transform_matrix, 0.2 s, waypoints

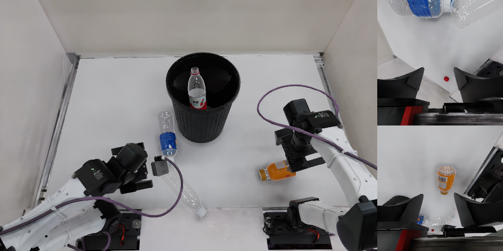R 191 -274 124, 14 -22 -97, -97 -25 -8, 88. L 161 239 118, 53 -14 -84, -84 -21 -50, 87. Camera -160 38 944, 50 1 -87, 0 -100 -1
right matrix: 0.220 -0.966 0.136 0.191 -0.943 -0.246 -0.224 -0.274 0.250 -0.080 -0.965 0.124; gripper: 0.088
left matrix: 0.107 -0.840 0.532 0.161 -0.967 -0.212 -0.140 0.239 0.231 -0.499 -0.835 0.118; gripper: 0.087

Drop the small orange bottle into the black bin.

right matrix: 0.218 -0.975 0.039 0.172 -0.948 -0.221 -0.227 -0.277 0.230 0.013 -0.973 0.112; gripper: 0.089
left matrix: -0.024 -0.811 0.584 0.170 -0.972 -0.119 -0.205 0.215 0.235 -0.573 -0.785 0.128; gripper: 0.088
